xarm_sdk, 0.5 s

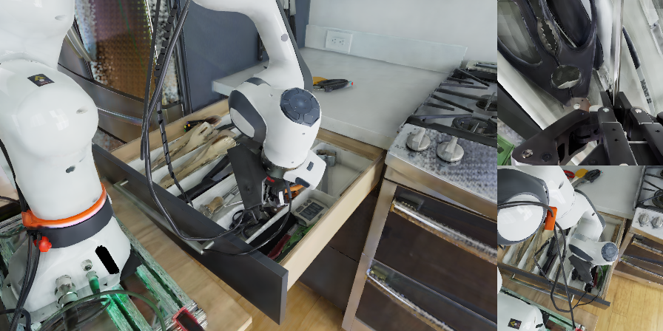R 392 -107 -110, 20 37 -91, 41 81 42, 12. Camera -63 -514 412, 56 59 -57, 72 -70 -2
arm.set_servo_cartesian([392.3, -107.1, -110.2, 155.0, 0.6, 152.7])
arm.set_gripper_position(112)

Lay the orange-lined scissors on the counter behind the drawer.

arm.set_servo_cartesian([390.2, -105.1, -64.6, 155.1, 0.0, 152.8])
arm.set_gripper_position(0)
